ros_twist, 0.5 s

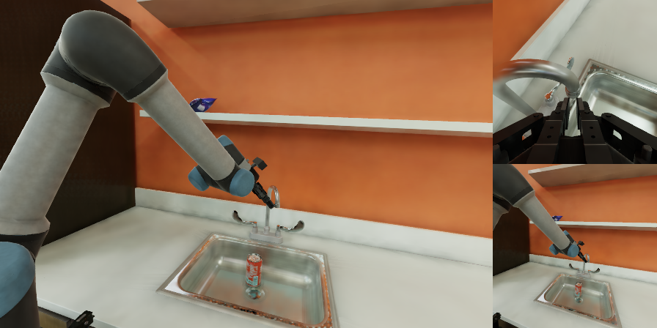R 615 -283 189, 30 -60 -75, -89 -45 0, 10. Camera -131 -408 459, 95 28 -17, 29 -95 5

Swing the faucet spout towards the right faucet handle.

twist: {linear: {x: 0.019, y: -0.039, z: 0.007}, angular: {x: 0.00, y: 0.00, z: 0.35}}
gripper: {position: 0.010}
